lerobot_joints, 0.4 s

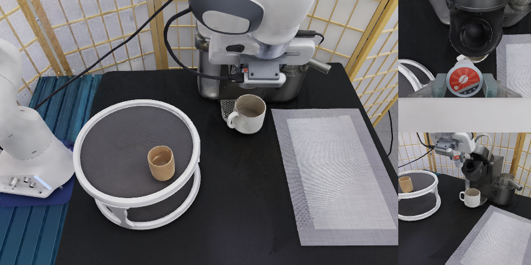R joints 5 2 -7 -117 24 117 124, 555 46 332, 0 35 -94, 100 -5 -2, 49. Camera 408 -444 785, 3 58 -81, 100 -5 0
{"j1.pos": 5.4, "j2.pos": 1.6, "j3.pos": -7.4, "j4.pos": -117.2, "j5.pos": 23.6, "j6.pos": 116.5, "j7.pos": 124.5, "grip.pos": 67}

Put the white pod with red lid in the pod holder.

{"j1.pos": 6.7, "j2.pos": 6.2, "j3.pos": -7.1, "j4.pos": -113.2, "j5.pos": 27.6, "j6.pos": 117.2, "j7.pos": 123.2, "grip.pos": 65}
